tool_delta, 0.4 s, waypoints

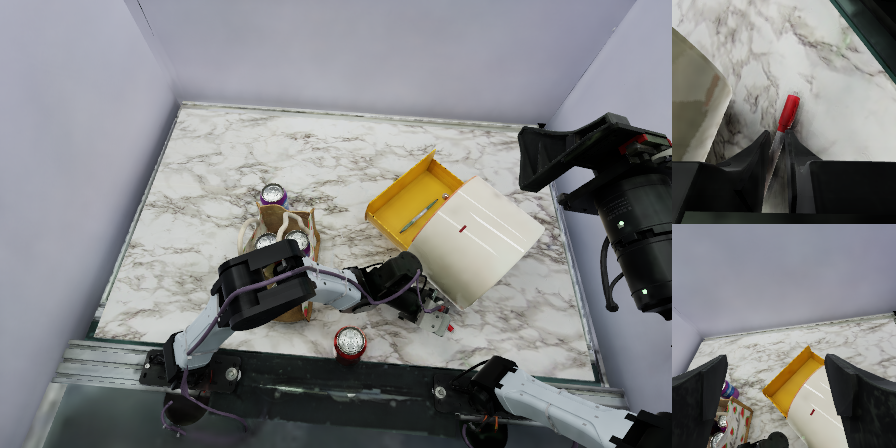R 263 313 281, -2 -2 100, 96 28 3, 90. L 245 834 220, 86 40 -31, -45 32 -84, 15. Camera 855, 1 88 48, 100 -2 0

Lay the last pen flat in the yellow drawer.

R500500500500500500500 L494501499501498499485
